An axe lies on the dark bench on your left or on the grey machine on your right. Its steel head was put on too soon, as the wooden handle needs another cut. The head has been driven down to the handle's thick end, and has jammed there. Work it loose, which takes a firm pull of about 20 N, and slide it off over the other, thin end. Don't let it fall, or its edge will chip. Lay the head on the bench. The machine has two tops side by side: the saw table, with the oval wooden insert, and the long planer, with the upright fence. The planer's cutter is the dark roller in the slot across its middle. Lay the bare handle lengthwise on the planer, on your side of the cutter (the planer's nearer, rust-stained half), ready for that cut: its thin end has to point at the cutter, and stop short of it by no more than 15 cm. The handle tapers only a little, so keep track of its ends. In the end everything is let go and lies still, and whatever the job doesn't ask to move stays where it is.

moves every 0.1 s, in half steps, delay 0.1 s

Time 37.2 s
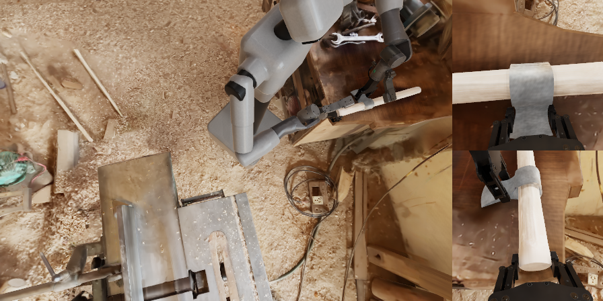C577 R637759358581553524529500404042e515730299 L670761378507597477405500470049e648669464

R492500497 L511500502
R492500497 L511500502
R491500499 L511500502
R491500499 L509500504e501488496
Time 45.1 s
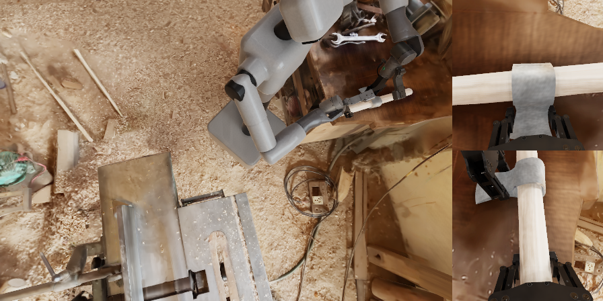C577 R651760362570568522530499405040e540720300 L681761381508597477405500470049e648667463

R474498492 L525500510
R472496491 L528500509
R471496492 L528502509
R472496491 L526502508
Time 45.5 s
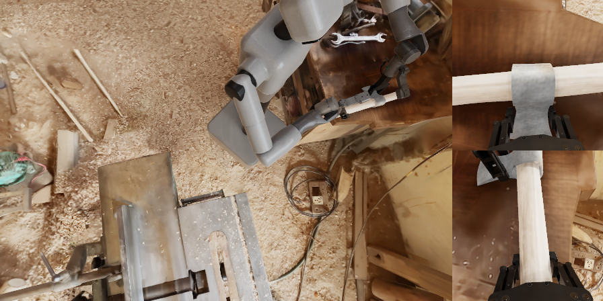C577 R646760360570568522530499405040e535720297 L686760382508597477405500470049e648667462

R473496494 L525502510
R473494494 L525502510
R479494495 L519502508
R479494495 L519502508
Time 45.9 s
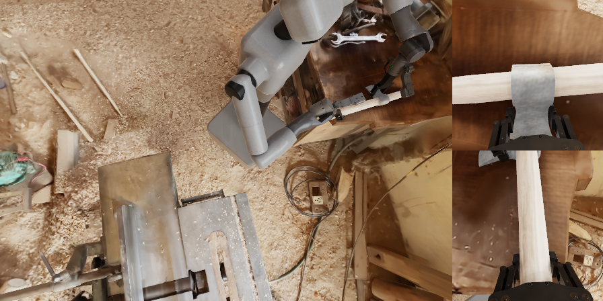C577 R641760359570568522530499405040e530721295 L691760384508597477405501470049e648666461

R476494493 L522502507
R473494494 L525502510
R473492494 L523502509
R473492494 L523502509
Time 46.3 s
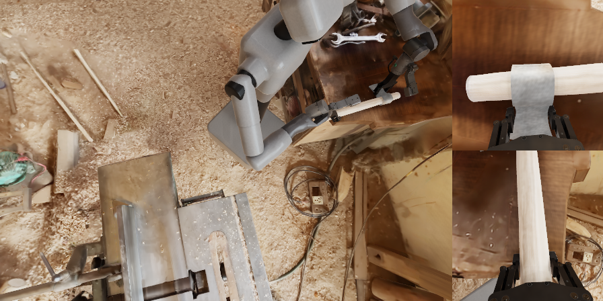C577 R635761357570568522530499405040e525720293 L695760385508597477405501470049e649666460

R476492493 L523502509
R477490494 L522502510
R481490496 L517502507
R483490496 L515502506
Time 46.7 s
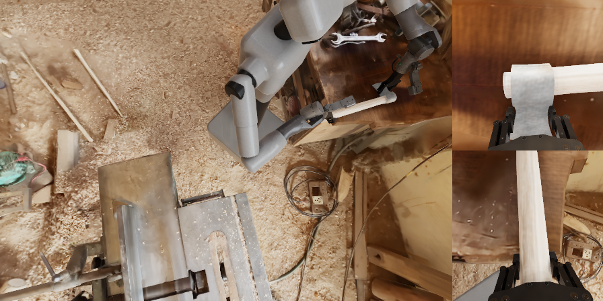C577 R630761355570569522530500405040e520719291 L700760387508597477405501470048e649666459

R485490497 L515502506e504514498
R485490497 L514504507e503516499
R487490498 L511504505
R488490499 L511502505
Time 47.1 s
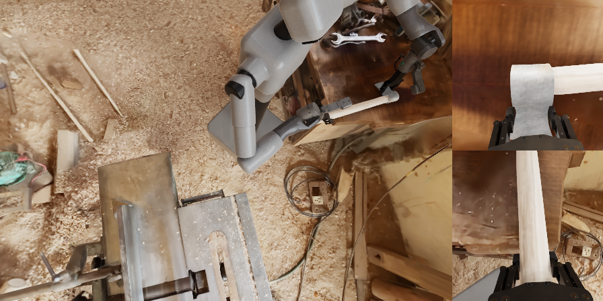C577 R626761354570569521530499405040e517719290 L703760388508597477405501470048e650667458

R491490499 L511502505
R491490499 L509502504
R493488500 L508502503
R493488500 L508502503
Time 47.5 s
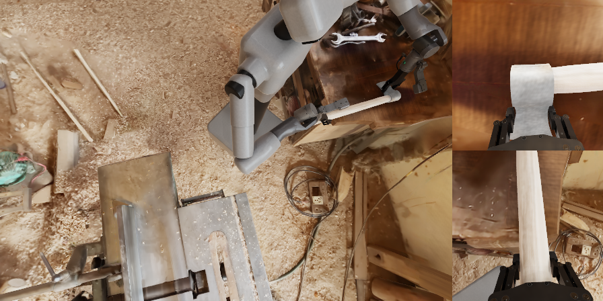C577 R624761353570569521530499405040e514718289 L705760388508597477405501470048e650667458

R494488501 L505504503e502514501
R494490501 L503504502e503516502
R496490502 L503504502
R496490502 L505502503
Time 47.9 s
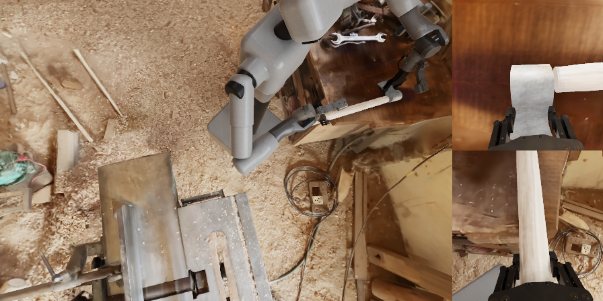C577 R622761353570569521530499405040e512718289 L706760389508597477405501470048e650668457

R494490501 L505502503
R494490501 L504502501
R494490501 L504502501
R496490502 L504502501
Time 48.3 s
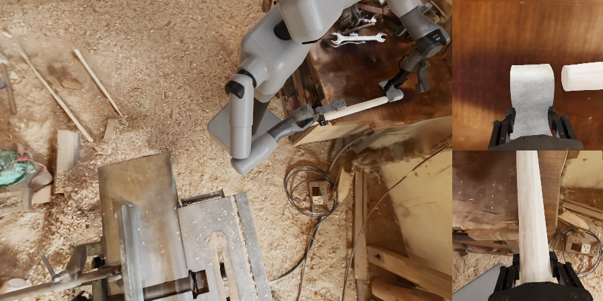C577 R620761352570569521530499405040e511717288 L708760389508597477405501470048e650668457

R496490502 L503502502
R494490501 L503502502
R496490502
R501490503
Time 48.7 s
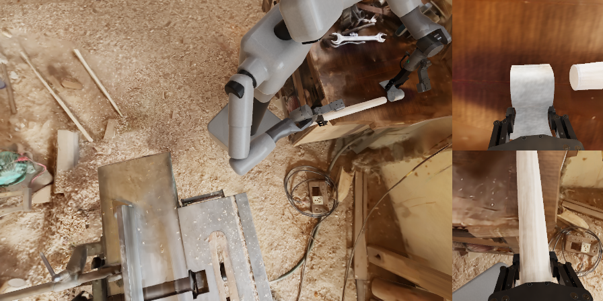C577 R619761352570569521530499405040e509717288 L709760390508597477405501470048e651668456

R502490504
R504490505
R504490505
R504490505
R502490504
R503492502
R503494499
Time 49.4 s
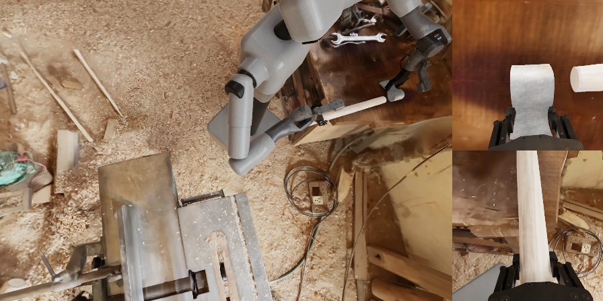C577 R619760352570568522530499405040e509716288 L709760390508597477405501470048e651668456

R503496499
hold
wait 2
L500500500500502500519
L500500500500502500519
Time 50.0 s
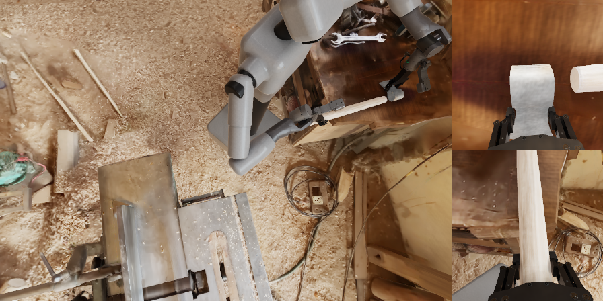C577 R619760352570568522530499405040e509716288 L708760390508597477404500470050e651668456

L503500502500500500517
L503500502
hold
hold
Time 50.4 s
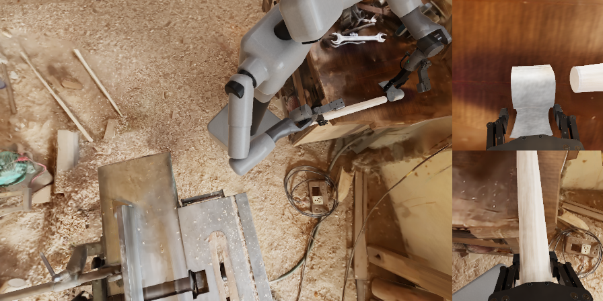C577 R619760352570568522530499405040e508715287 L709760390508597477404500470066e650668457

hold
R480464486501502498490 L499474502496500499500
R458430473501506498490 L501446503491500496500
R473422440498516496490 L501430503486500495500
R496432420498524496490 L498428503486500495500
R511438406498530496490 L497428508486500495500
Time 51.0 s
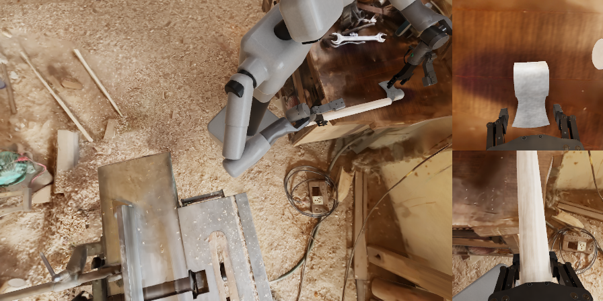C577 R615746343573566515520500402040e502711285 L709749391510595470404501471066e647667464

R513438407498532496490 L496428509486500495500
R514436408498532496490 L495430514486500495500
R516436409497530493490 L494430515486500495500
R515436406497530493490 L494428520485498497500
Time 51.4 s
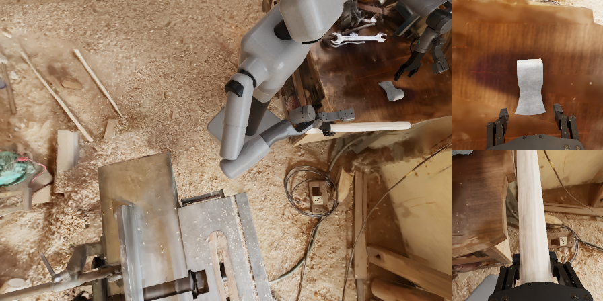C577 R617733325577564499499499400040e500707284 L708735394512591462404501471066e642668473

R513440403498532496490 L493428522485498497500
R516438402498532496490 L492428526485500494500
R515436404498532496490 L491428528485500494500
R515434406499530494490 L490426529483500496500
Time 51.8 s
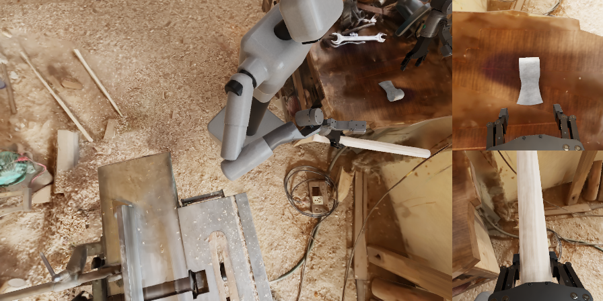C577 R619723309576563483479499402040e502703282 L706724399515588455404501471066e638672480

R517434408497530493490 L490424529485500494500
R515436406498532496490 L489424534485500494500
R514436408498530496490e523448484 L487424537483500496500
R509458444498518496490e508456488 L493452522489498498500
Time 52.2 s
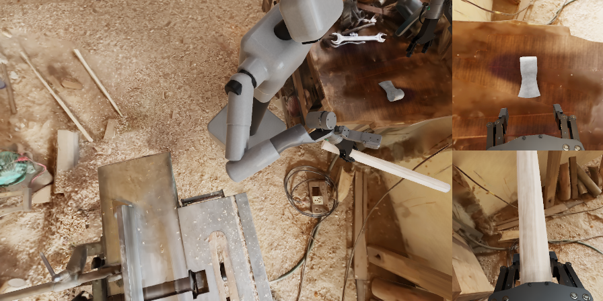C577 R623709289572560465456500410040e506698280 L703709408517582446404500471066e633679485

R501482474498506499490 L499480502494498498500
R498504496 L499496497
R497504493
R498502492
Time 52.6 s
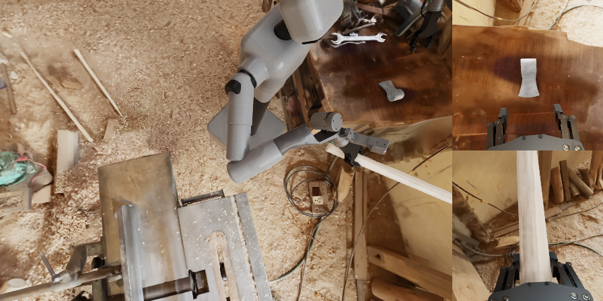C577 R623706287572559463454500411040e507694279 L703706408517581444405500470066e632682486

R497502493 L500496500
R498502496
hold
hold
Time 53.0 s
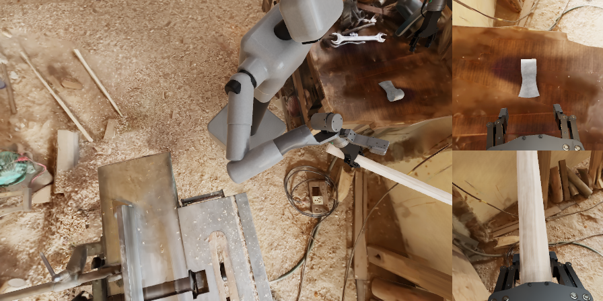C577 R623707286572559463454500411040e507695279 L703706408518581444405500470066e632682486

hold
R501498498e502502501
R507494497501500496490e502506501
R514486497504500491490e502512504
R521478497507498486490e502518504
R526470494510498482490e503524507
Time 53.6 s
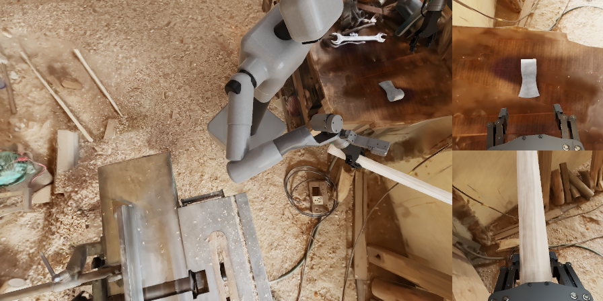C577 R625704285575556464455504411040e507697279 L703706408518581444405500470066e632682486

R530464489510500478490e504528508
R530458484512500475490e503534509
R527452475514500473490e501540513
R523448463513502470490e499544516
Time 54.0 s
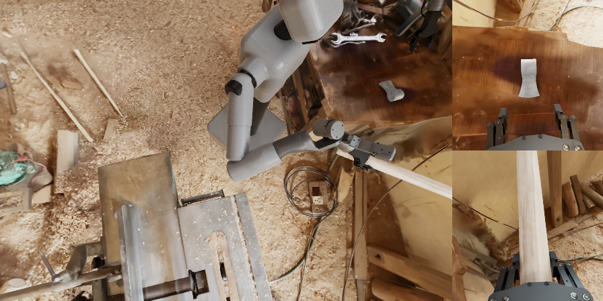C577 R631695282584544468457519412040e507703281 L703706408518581444405500470066e632682486

R517448451513504467490e495548521
R506450438514504466490e491552523
R495452422514506466490e488556528
R481460404512510465490e486558531
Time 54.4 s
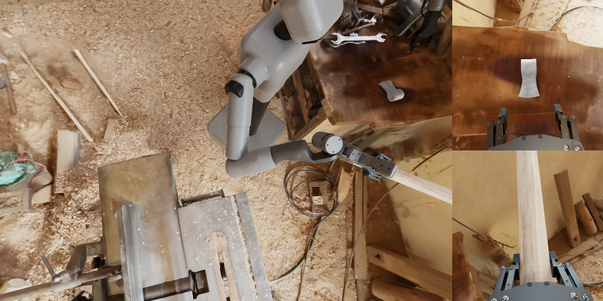C577 R633683269592525469461535415040e505712286 L703706408518581444405500470066e632682486

R462470392511514466490e482558536
R444486380509516470490e479558541
R425500369508520471490e474558545
R403520361507522476490e469556552
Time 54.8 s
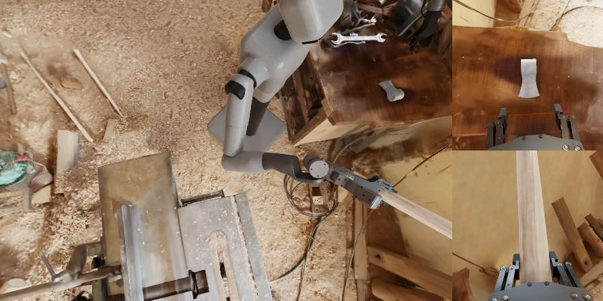C577 R622678245591505459461547421040e501723294 L703706408518581444405500470066e632682486

R382540361504524481490e464554556
R361560364502526487490e459550559
R341580372501528491490e456546564
R321596383499530497490e453542569
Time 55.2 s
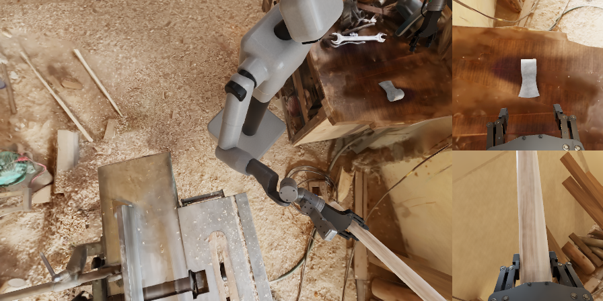C577 R595688217582496443453551428040e494733305 L703706408518581444405500470066e632682486

R305612399498530503490e449536572
R289622419499530509490e446528575
R276628442501528516490e445522577
R267630465503526521490e445514577
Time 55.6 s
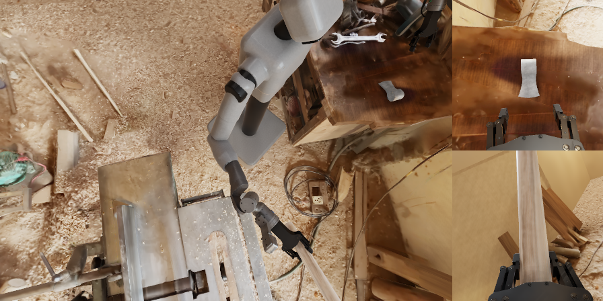C577 R554711200569500428436545438040e484739319 L703706408518581444405500470066e632682486

R260626489506524523490e444506578
R256622513506524526490e444500578
R255610536507522529490e444492578
R259598558511518530490e445486577
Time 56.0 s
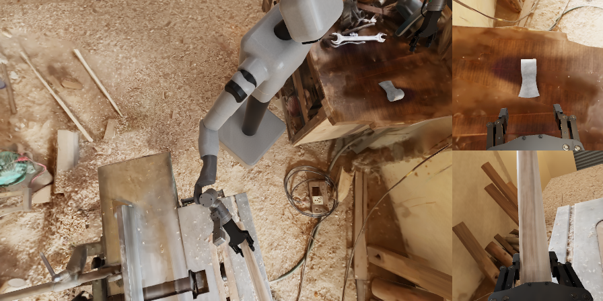C577 R505736201556515418419533451040e473739334 L703706408518581444405500470066e632682486

R265582575513518531490e449480572
R275566589514518529490e453476569
R288550602515516527490e457472567
R305532609516514526490e459468559
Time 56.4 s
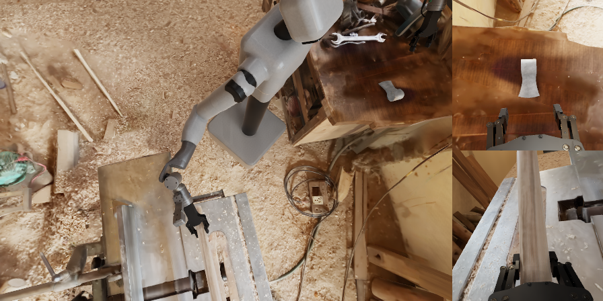C577 R460751219541535416409518463040e464735348 L703706408518581444405500470066e632682486

R320518612517512524490e463466555
R337504611516512523490e468466551
R356494608515512520490e471466546
R378486601513510516490e475468541
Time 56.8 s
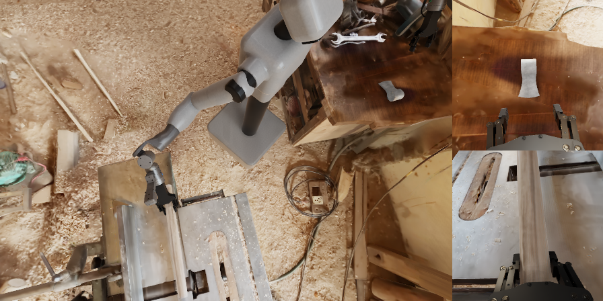C577 R427754241527551418404507472040e458729358 L703706408518581444405500470066e632682486

R399482588513508513490e479470534
R417480576511508512490e484474528
R438480562509506508490e487480523
R457484546507504505490e490484518
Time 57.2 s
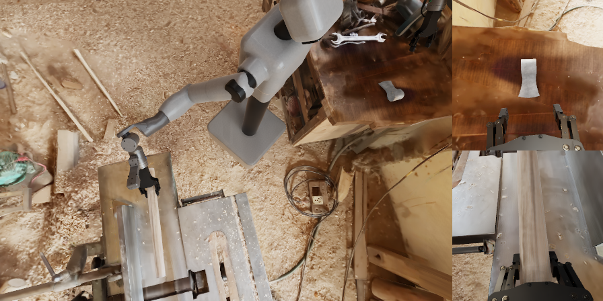C577 R410751257519559422403501478040e454725364 L703706408518581444405500470066e632682486

R474490528e495490511
R489494512e498496506
R498496503
R500496500
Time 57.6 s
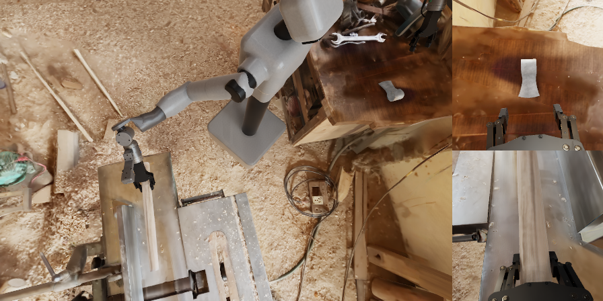C577 R407750260517561422402500479040e453723365 L703706408518581444405500470066e632682486

R502496501
R502496501
R502496501
R500496500
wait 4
R500512500502500501490
R500524500504500501490
